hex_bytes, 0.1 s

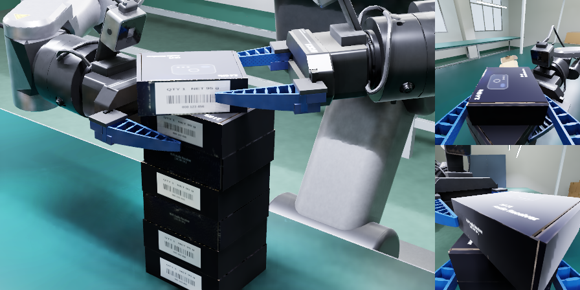R -17 287 664, 79 7 -61, -61 0 -79, 92. L 7 231 663, -99 7 -10, -10 0 99, 100. Camera 465, 0 42 91, 100 -1 0

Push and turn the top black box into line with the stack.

8008008008008008002CF800806811800800800002
